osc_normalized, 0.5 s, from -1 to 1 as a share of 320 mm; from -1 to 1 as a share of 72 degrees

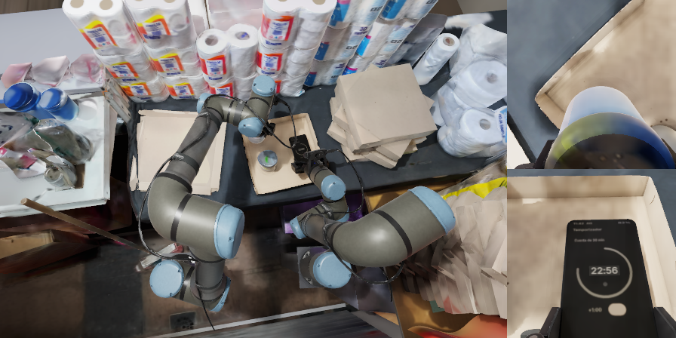R 451 -256 233, 63 12 -77, 18 -98 0, 81. L 559 -51 303, -5 4 -100, -50 -87 0, 82. Camera 78 3 1381, 28 -3 -96, -5 -100 2

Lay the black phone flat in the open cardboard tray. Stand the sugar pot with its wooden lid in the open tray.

[0.024, 0.011, -0.096, 0.000, 0.000, 0.000, 0.08, -0.001, -0.040, -0.157, -0.001, -0.001, 0.002, 0.05]
